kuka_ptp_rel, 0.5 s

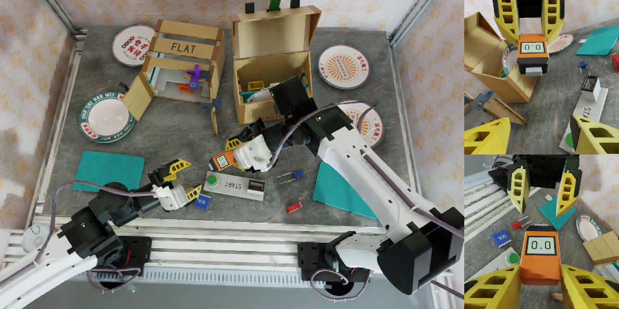R joints 30 86 72 -52 -54 -96, 214 -21 228, -20 82 -53, 73 49 47, 33. L joints -45 32 15 5 7 30, 172 79 192, 55 -81 -22, -80 -42 -44, 53. Camera 10 -29 844, 32 2 -95, 3 -100 -1

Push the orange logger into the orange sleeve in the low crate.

R: PTP_REL {A1 -0.13, A2 0.07, A3 -0.38, A4 0.95, A5 -0.36, A6 0.95}
R: GRIP(0.0)
L: PTP_REL {A1 -0.01, A2 -0.08, A3 0.01, A4 -0.27, A5 -0.06, A6 0.21}
L: GRIP(53.3)
